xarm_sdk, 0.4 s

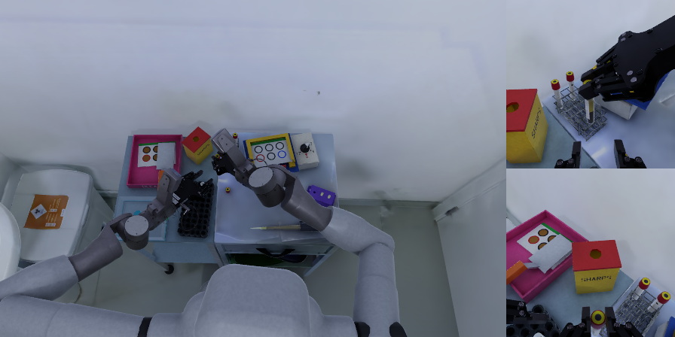R 497 114 159, 58 57 -58, 70 -71 1, 15. L 438 155 126, 72 -61 -34, -65 -76 0, 35. Camera 30 -1 1134, 40 1 -92, 2 -100 0
right.set_servo_cartesian([496.6, 114.2, 159.0, 179.2, -54.9, 45.4])
right.set_gripper_position(179)
left.set_servo_cartesian([438.4, 154.7, 126.0, 179.3, -70.1, -39.6])
left.set_gripper_position(421)

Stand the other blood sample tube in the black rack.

right.set_servo_cartesian([478.0, 120.8, 162.7, 179.8, -55.0, 45.2])
right.set_gripper_position(0)
left.set_servo_cartesian([446.2, 150.3, 133.4, 179.8, -70.2, -42.9])
left.set_gripper_position(430)
